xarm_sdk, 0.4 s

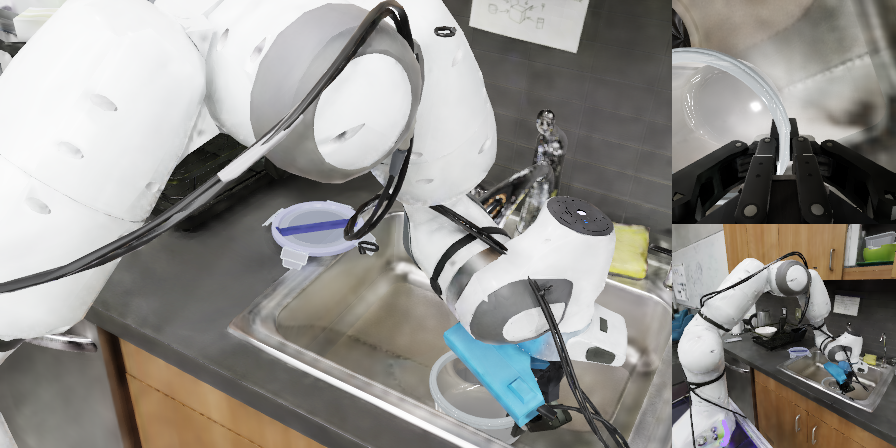R 578 -196 56, 3 8 -100, -42 -90 -9, 11. Camera -92 -394 818, 67 48 -56, 59 -81 0
arm.set_servo_cartesian([578.0, -195.9, 56.0, -175.0, 0.3, -25.1])
arm.set_gripper_position(106)

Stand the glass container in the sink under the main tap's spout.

arm.set_servo_cartesian([583.9, -195.5, 51.7, -174.0, 0.3, -24.6])
arm.set_gripper_position(1)
